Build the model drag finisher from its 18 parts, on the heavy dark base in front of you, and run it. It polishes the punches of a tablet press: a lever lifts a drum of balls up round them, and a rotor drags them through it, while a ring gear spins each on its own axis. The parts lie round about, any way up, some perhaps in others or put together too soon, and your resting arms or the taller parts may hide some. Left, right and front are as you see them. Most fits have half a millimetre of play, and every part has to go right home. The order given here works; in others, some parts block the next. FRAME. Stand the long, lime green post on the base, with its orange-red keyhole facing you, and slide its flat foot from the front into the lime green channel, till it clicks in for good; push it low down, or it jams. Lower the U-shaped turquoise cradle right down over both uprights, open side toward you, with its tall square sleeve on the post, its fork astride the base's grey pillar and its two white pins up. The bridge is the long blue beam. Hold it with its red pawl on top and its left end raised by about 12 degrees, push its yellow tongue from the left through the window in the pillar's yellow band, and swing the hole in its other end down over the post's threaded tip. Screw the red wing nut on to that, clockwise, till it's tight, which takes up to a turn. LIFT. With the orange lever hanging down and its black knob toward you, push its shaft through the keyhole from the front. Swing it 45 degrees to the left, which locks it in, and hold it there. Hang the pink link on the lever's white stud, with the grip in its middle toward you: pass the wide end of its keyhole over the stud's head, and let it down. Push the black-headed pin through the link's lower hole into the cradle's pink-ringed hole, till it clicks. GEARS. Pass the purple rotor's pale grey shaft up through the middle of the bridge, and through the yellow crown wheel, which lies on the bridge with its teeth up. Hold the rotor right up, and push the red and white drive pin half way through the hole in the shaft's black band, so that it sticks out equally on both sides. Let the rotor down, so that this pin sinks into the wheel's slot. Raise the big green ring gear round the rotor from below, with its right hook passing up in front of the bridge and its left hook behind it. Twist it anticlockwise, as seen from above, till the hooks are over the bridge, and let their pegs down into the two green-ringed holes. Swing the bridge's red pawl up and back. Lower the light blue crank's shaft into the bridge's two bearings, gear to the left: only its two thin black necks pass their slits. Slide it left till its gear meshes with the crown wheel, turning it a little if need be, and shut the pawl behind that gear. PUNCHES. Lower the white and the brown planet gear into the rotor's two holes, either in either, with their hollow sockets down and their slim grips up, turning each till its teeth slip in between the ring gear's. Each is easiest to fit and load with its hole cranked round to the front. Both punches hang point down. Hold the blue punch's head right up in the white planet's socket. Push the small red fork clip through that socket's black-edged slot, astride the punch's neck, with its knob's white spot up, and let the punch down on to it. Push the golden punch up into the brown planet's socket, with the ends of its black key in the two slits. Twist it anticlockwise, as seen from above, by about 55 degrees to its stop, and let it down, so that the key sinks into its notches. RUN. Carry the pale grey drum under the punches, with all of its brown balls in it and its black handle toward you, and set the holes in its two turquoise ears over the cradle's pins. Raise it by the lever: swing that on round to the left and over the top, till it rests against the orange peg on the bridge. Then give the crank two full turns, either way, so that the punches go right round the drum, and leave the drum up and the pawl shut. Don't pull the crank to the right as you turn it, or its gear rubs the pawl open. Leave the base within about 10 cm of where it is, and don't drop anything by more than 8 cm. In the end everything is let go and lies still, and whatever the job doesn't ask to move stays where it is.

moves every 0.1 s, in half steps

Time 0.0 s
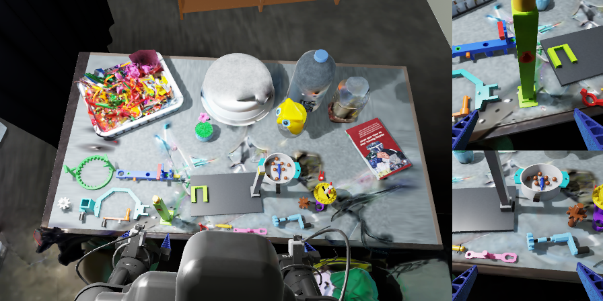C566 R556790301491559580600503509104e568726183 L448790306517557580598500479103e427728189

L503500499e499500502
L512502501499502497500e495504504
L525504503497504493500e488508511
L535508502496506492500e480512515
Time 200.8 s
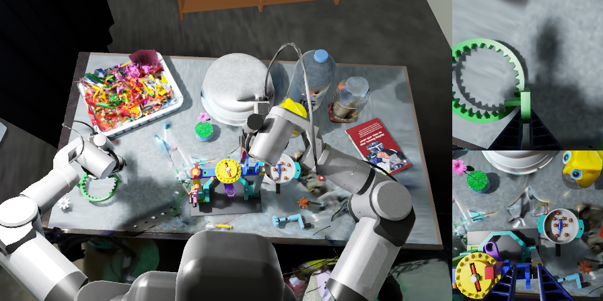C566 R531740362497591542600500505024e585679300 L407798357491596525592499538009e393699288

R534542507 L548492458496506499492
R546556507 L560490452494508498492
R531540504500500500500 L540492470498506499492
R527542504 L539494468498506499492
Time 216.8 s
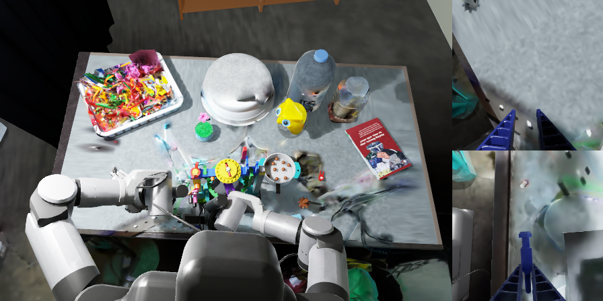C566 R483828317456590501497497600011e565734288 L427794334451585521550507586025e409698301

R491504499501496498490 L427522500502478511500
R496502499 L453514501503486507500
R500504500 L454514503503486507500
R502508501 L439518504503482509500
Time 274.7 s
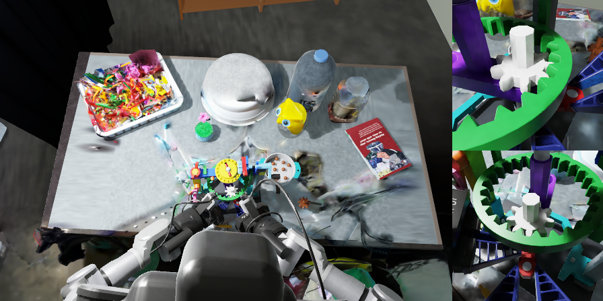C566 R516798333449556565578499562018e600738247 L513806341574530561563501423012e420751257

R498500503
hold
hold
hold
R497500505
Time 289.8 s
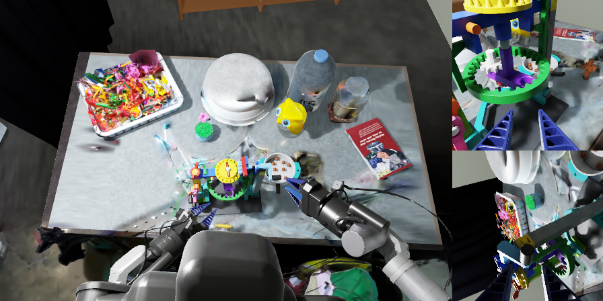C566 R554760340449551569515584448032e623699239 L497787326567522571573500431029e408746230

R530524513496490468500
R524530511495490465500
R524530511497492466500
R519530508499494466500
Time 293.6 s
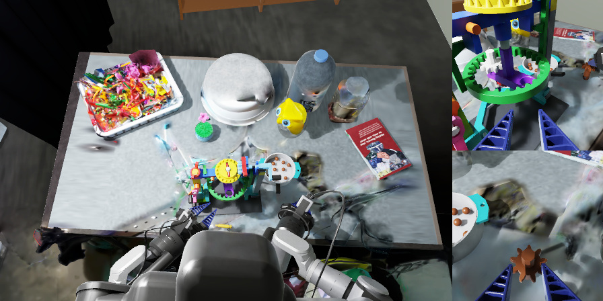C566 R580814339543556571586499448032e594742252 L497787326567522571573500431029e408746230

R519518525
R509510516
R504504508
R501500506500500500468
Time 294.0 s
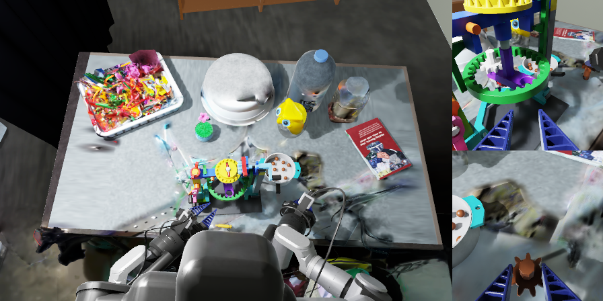C566 R582816341544556571585499448025e593742254 L497787326567522571573500431029e408746230

R501498503500502500468
R501498503500500500482
R501498503500500500487
R501498503500500500487
R499498502500500500487
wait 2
R500482500
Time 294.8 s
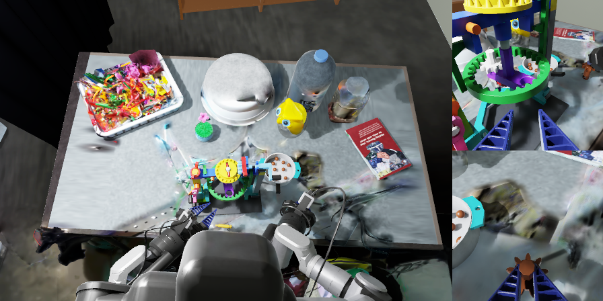C566 R581815342544556570585499448014e594742254 L497787326567522571573500431029e408746230

R500464500
R502456501
R500458500
R500474500
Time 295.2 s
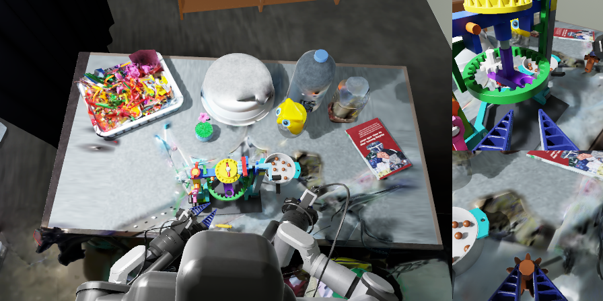C566 R582807342544556570585499448014e597740254 L497787326567522571573500431029e408746230

R500492500
hold
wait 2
R471482492501486498490
R441464486503470499490
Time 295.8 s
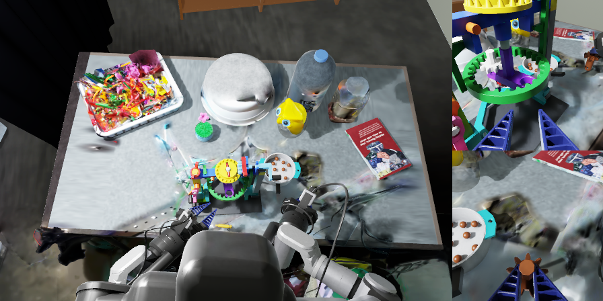C566 R578804341539555574589499454014e598738254 L497787326567522571573500431029e408746230

R426460483503464502490
R428460484501464503490
R429458487499464502490
R432456489499464502490
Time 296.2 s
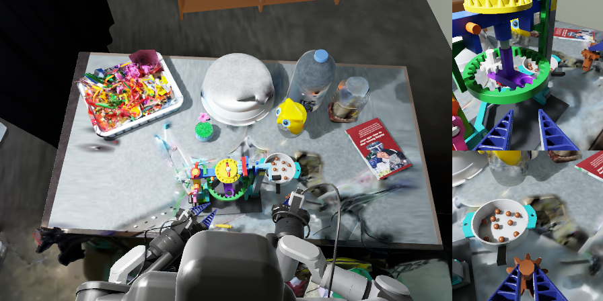C566 R564795338518555581598499478014e604733252 L497787326567522571573500431029e408746230

R432454492501462503490e525474495
R434454493501462503490e524472497
R433450495499466502490
R430444500502466501490
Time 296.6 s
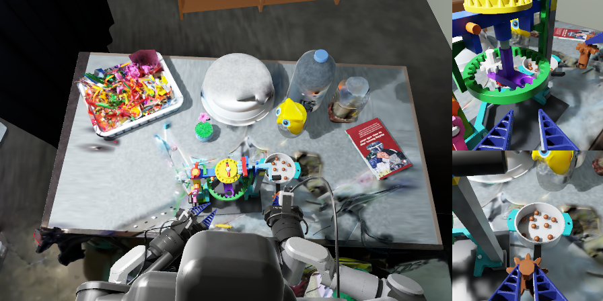C566 R550786337496555583600500505014e609727253 L497787326567522571573500431029e408746230

R423438503503464502490
R422440500504464501490
R414436501504464501490
R409442498504464501490
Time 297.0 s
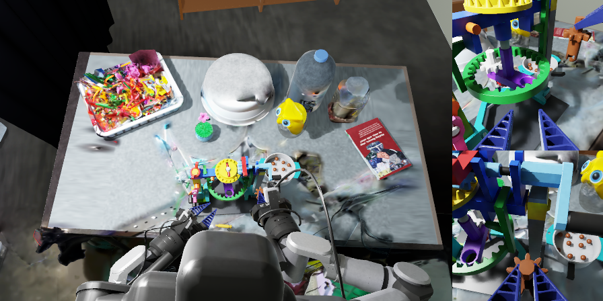C566 R533774337475554580595500530014e611722260 L497787326567522571573500431029e408746230

R416456495503470499490e486504531
R425476489498478499490e475520529
R426480490498482499490
R455486495500490500490
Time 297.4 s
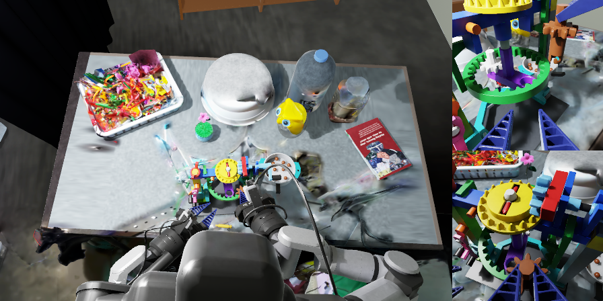C566 R519769336463554575589499545014e606724266 L497787326567522571573500431029e408746230

R468498497500494500490
R468506500498494499490
R463506501497494498490
R464506502497496498490
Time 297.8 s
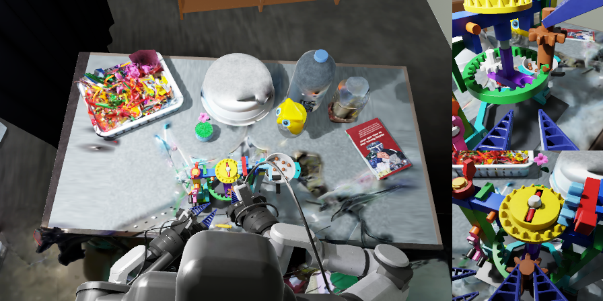C566 R512769336461556573588499548014e602726270 L497787326567522571573500431029e408746230

R477506506
R492506509
R498504511
R498504511
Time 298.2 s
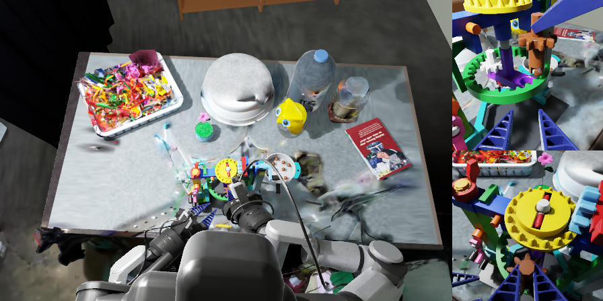C566 R510770337460556572587499549014e600727272 L497787326567522571573500431029e408746230

R499502512
R499502512
R496502512
R498504511
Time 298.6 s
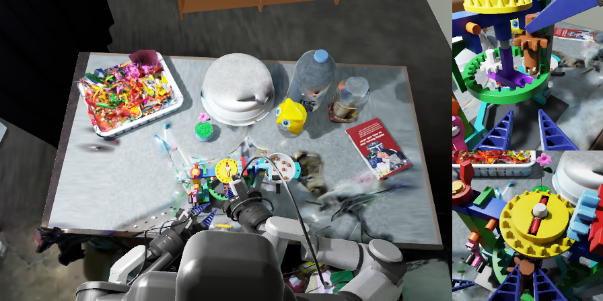C566 R510771339460556572587499549014e600727273 L497787326567522571573500431029e408746230

R499508509500496500490
R498510506
R501510506e501506491
R498510503500498500490
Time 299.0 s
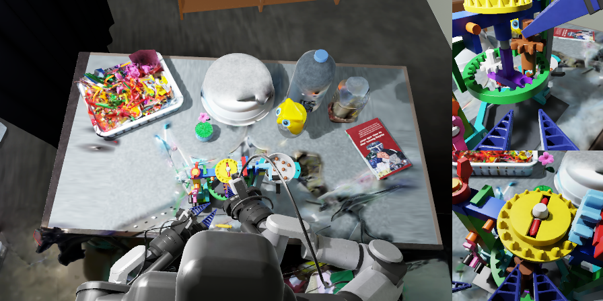C566 R509773341459556572586499550014e600727273 L497787326567522571573500431029e408746230

R501512503
R501512503500498500490
R501510503
R502506501
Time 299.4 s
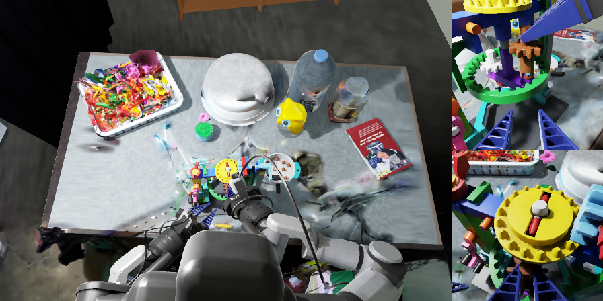C566 R509774341458556571586499551014e600727272 L497787326567522571573500431029e408746230

hold
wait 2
R498506499500496500490
R500508500
R503510499500496500490
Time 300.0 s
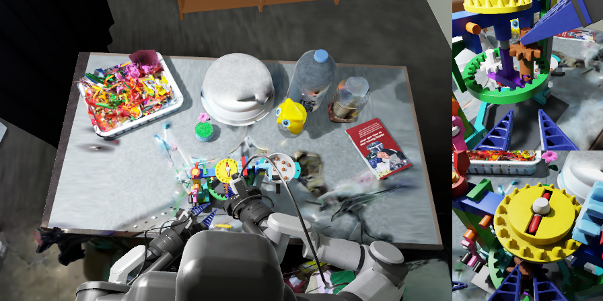C566 R509775341456556570585499553014e600727272 L497787326567522571573500431029e408746230

R500512500
R500514500
R498512499
R498514499500498500490
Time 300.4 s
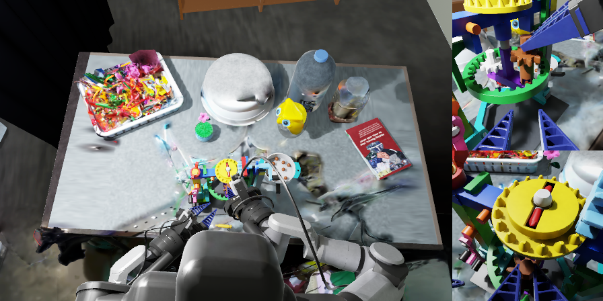C566 R509778341456556570584499554014e601727271 L497787326567522571573500431029e408746230

R500516500
R501512498
R498510499
R498510499
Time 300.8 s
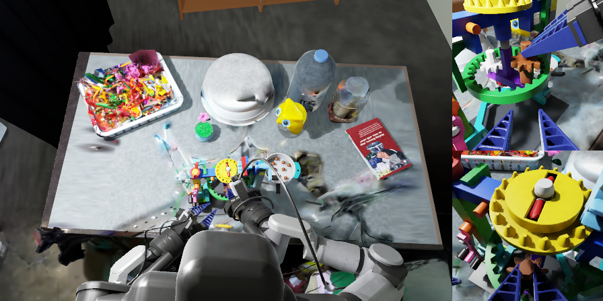C566 R509780341455556570584499555014e600728270 L497787326567522571573500431029e408746230

R500512500
R500512500
R498512499
R498508499
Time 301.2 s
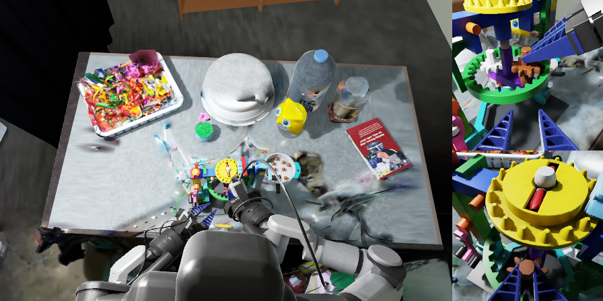C566 R509782341455556570584499555014e600729270 L497787326567522571573500431029e408746230

hold
hold
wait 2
R498504499
R500508500
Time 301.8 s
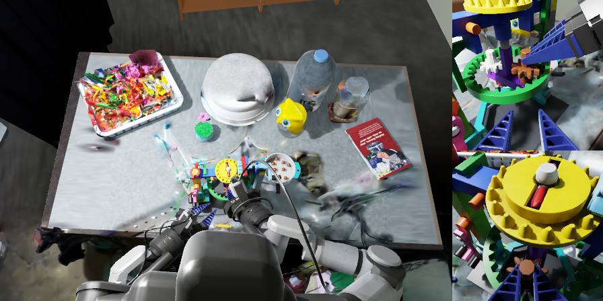C566 R509783341455556570584499555014e600729270 L497787326567522571573500431029e408746230

R501510498
R500510500
R500512500
R500512500
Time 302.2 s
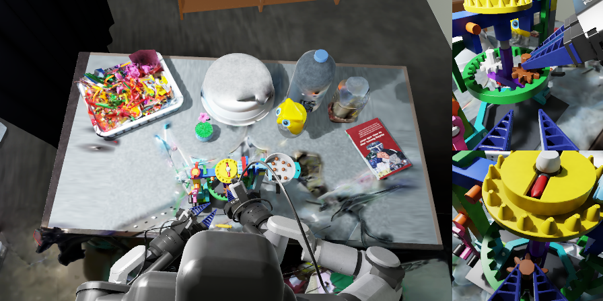C566 R509785341455556570584499555014e599730269 L497787326567522571573500431029e408746230

R501508498
R500508500
R500510500
R500512500
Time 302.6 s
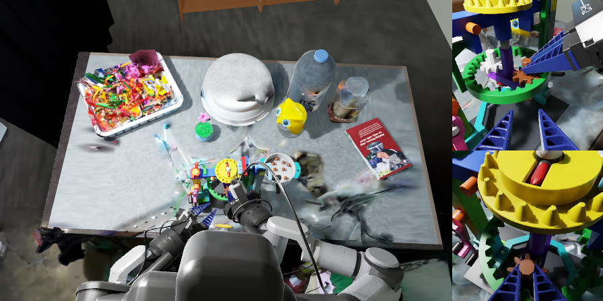C566 R509787341455556570584499555014e599731268 L497787326567522571573500431029e408746230

R500510500
R500504500
hold
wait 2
R503500499500508500490 L487526501501502498500
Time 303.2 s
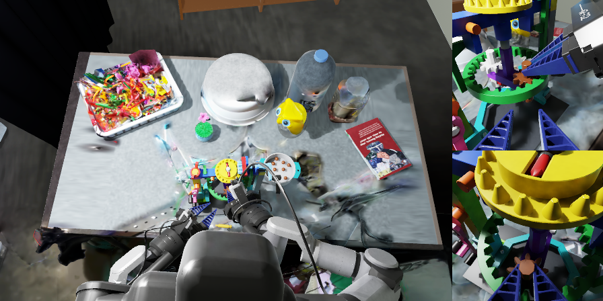C566 R509787341456556570584499554014e598732268 L497788326567522571572500431029e409746230

R504500501500518500490 L474554502501504498500
R503500499499520502490 L469564503499504502500
R503500499499512502490 L469562503
L471560504500504500500
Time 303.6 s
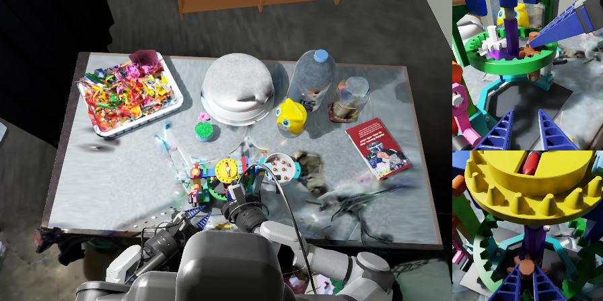C566 R510787341463556574589499545014e595736266 L492799326570521568570500429029e411748231

R502500501500504500490 L472558502
L482534505
L488528504500502500500
L488528504
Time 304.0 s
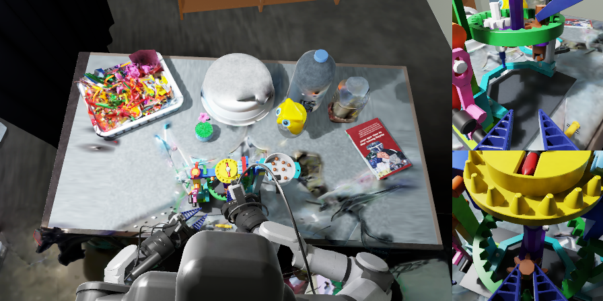C566 R510787342464556575590499544014e595736266 L489806327571521567569499427029e413749233

L483530503
L487522501500502500500
L491518503
L492514504
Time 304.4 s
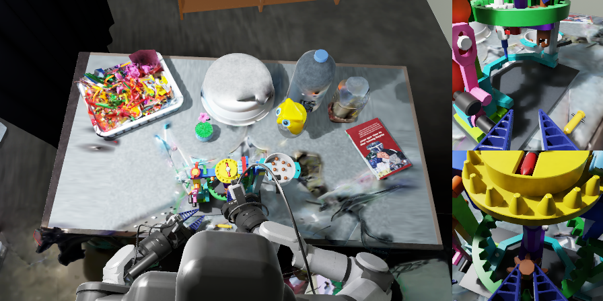C566 R510787342464556575590499544014e595736266 L487811327572521566568499427029e415750235

L493512503
L494510501
R500500500500500500514 L494510501
R500500500500500500510 L493510503
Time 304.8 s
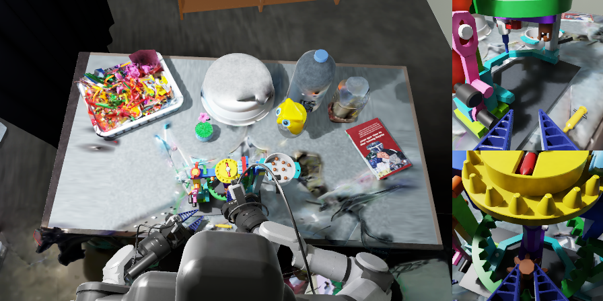C566 R510787342464556575590499544020e595736266 L486813327572521566568499427029e415751236

R500500500500500500507 L493510503
L496506502
hold
hold
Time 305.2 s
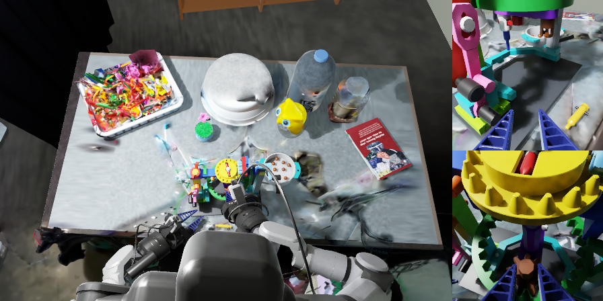C566 R510788342464556575590499543024e595736266 L485814327572521566568499427029e416751236

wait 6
R510484478
R520466458
R525478454494504508500
R525496461486510517500
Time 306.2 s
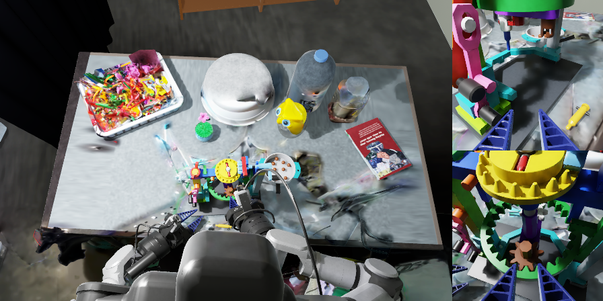C566 R514784334464557574591504541024e600734261 L485814327572521566568500427029e416751236

R526516467481514521500
R521522476480516522500
R519530479475516522500
R517530483476516520500
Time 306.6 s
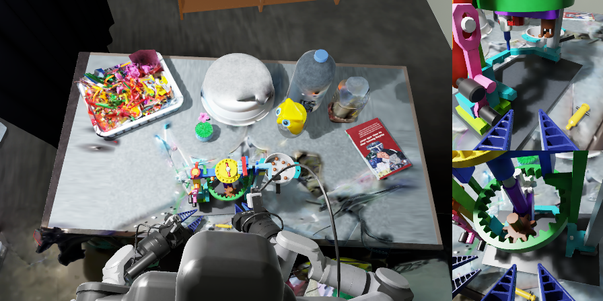C566 R518788329462562568593525528024e604733256 L485814327572521566568500427029e416751236

R516530484476518520500e505504475
R514532483476518520500e503504475
R510530485475518519500
R507532486473518518500
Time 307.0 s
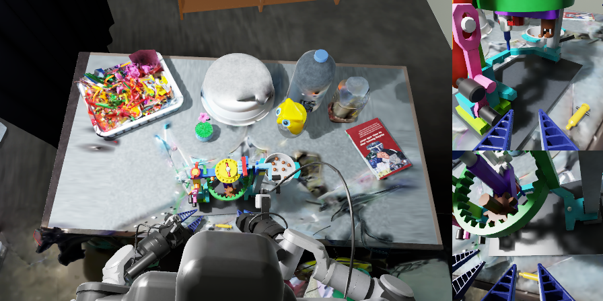C566 R520795325461569561590543510024e604733253 L485814327572521566568500427029e416751236

R502532489474518516500
R500534490474518516500
R496532492474518516500
R493532495474520513500
